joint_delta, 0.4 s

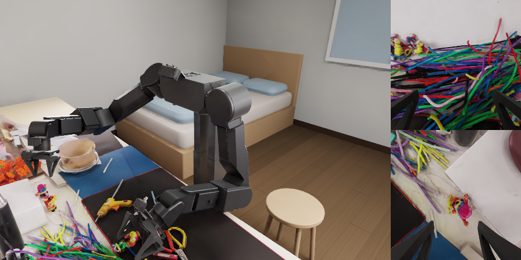R joints -46 36 33 -80 -57 25 89, 522 -252 158, 23 22 -95, 72 -69 1, 58. L joints -2 -5 1 113 5 1 -43, 439 232 117, 92 1 -38, 1 -100 -1, 99. Camera 684 778 730, -61 -67 -41, -74 67 0

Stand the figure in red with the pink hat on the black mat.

R385513665624415554499494 L502502498500497501498499
